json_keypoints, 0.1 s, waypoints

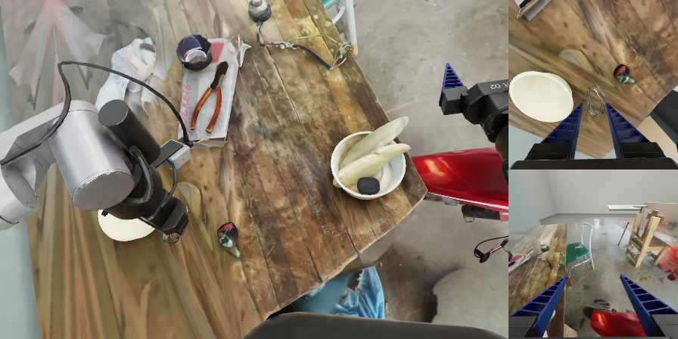R 542 -230 191, 96 12 -27, 13 -99 1, 103. L 300 280 87, 0 0 -100, -40 -92 0, 46. Camera 144 -2 714, 38 20 -90, 8 -98 -18
{"right": {"points": [427.3, -244.7, 223.3, 534.2, -169.1, 190.9, 549.9, -291.5, 191.9]}, "left": {"points": [300.0, 280.0, 207.3, 286.5, 250.0, 87.3, 312.9, 310.4, 87.3]}}

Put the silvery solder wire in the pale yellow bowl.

{"left": {"points": [318.4, 336.8, 212.1, 315.0, 327.2, 92.1, 322.8, 345.9, 92.1]}}
